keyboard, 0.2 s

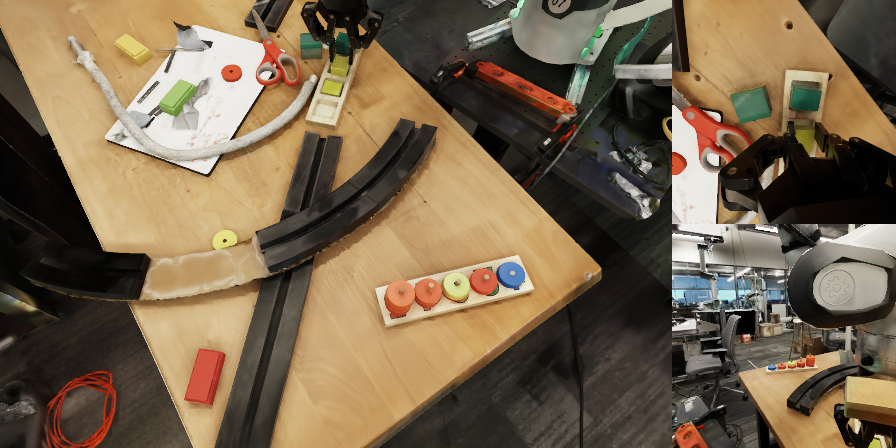R 8 573 632, 1 100 0, 97 -1 -23, 27. Camera 606, -1 89 45, 100 1 0

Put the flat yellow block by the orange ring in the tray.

> x27
